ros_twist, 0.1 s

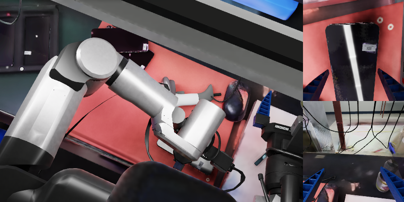R 433 -223 243, 95 14 -30, 14 -99 -2, 102. L 256 -44 85, 0 -4 -100, -99 13 0, 91. Camera 109 8 1142, 21 9 -97, 39 -92 0

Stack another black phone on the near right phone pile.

right_twist: {linear: {x: 0.000, y: 0.000, z: 0.000}, angular: {x: 0.00, y: 0.00, z: 0.00}}
right_gripper: {position: 0.102}
left_twist: {linear: {x: -0.005, y: 0.013, z: 0.081}, angular: {x: 0.00, y: 0.00, z: 0.00}}
left_gripper: {position: 0.102}
